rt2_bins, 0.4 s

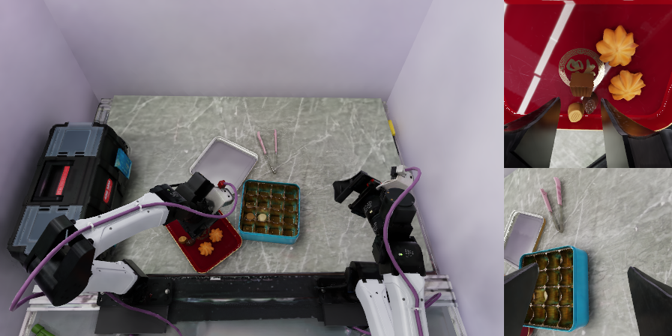R 221 -280 216, 92 6 -38, -14 -86 -49, 89. L 177 145 63, 21 -25 -94, -80 -60 -2, 43. Camera -172 13 979, 52 -3 -86, -1 -100 3

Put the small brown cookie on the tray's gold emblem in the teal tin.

0 128 128 128 128 128 128 0 132 125 108 144 145 130 134
